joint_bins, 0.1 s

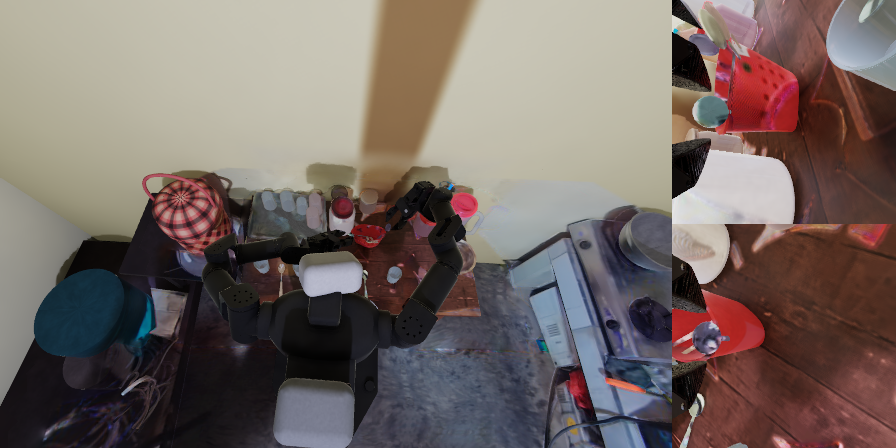R joints -97 -34 128 -44 137 33 -74, 529 -250 151, -20 37 -91, -86 -50 -2, 42. L joints -58 42 -82 -115 -88 -18 -38, 463 -59 141, 56 -57 -60, 57 79 -22, 41. Camera -160 -27 1411, 47 2 -88, 7 -100 2

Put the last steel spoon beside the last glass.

129 128 128 127 129 128 130 116 128 126 128 131 127 128 129 116
